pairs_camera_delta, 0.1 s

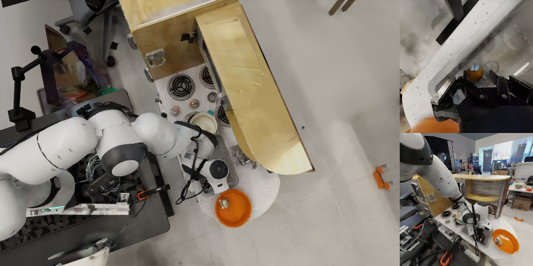R 49 197 1338, -6 20 98, 40 -90 20, 63. Camera 1370, 0 -17 -99

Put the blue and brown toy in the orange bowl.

position x=+0 y=+4 z=-3 rotation rx=-0.7 ry=-0.1 rz=-0.4 grip=-42
